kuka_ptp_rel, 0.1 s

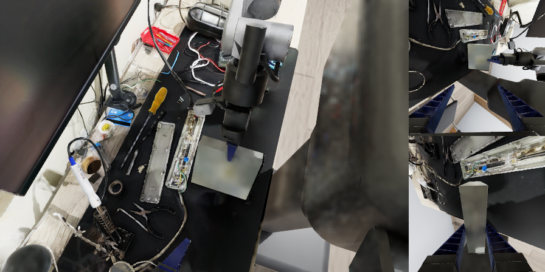R joints -58 -60 76 -138 -58 53 3, 178 -20 129, 1 49 -87, -2 -87 -49, 42. L joints 8 70 8 -106 123 87 86, 208 244 225, -9 -80 -59, 4 -59 81, 103. Camera 179 201 690, 13 -40 -91, -95 -30 0

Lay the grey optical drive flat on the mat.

R: PTP_REL {A1 2.83, A2 -3.83, A3 1.64, A4 2.13, A5 -3.28, A6 -8.72, A7 -8.28}
R: GRIP(26.9)
